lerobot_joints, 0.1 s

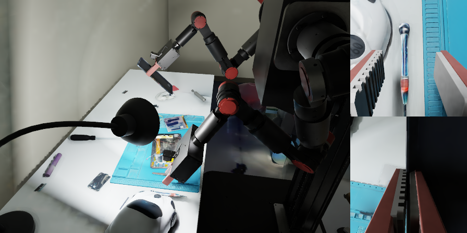R joints 131 -99 -100 -104 -1 100 1, 498 -162 209, 69 16 -70, 22 -98 -1, 2. L joints -67 -117 132 -141 50 98 -2, 325 289 76, 50 2 -87, 2 -100 -1, 33. Camera 214 792 608, 15 -83 -53, -98 -18 0
{"right_j1.pos": 130.6, "right_j2.pos": -99.4, "right_j3.pos": -99.8, "right_j4.pos": -103.7, "right_j5.pos": -0.6, "right_j6.pos": 99.8, "right_j7.pos": 0.5, "right_grip.pos": 3, "left_j1.pos": -66.6, "left_j2.pos": -117.1, "left_j3.pos": 132.4, "left_j4.pos": -140.6, "left_j5.pos": 49.5, "left_j6.pos": 98.4, "left_j7.pos": -1.9, "left_grip.pos": 47}

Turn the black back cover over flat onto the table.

{"right_j1.pos": 130.6, "right_j2.pos": -99.4, "right_j3.pos": -99.8, "right_j4.pos": -103.7, "right_j5.pos": -0.6, "right_j6.pos": 99.8, "right_j7.pos": 0.5, "right_grip.pos": 0, "left_j1.pos": -67.6, "left_j2.pos": -117.1, "left_j3.pos": 131.7, "left_j4.pos": -138.0, "left_j5.pos": 45.6, "left_j6.pos": 96.6, "left_j7.pos": -0.7, "left_grip.pos": 45}
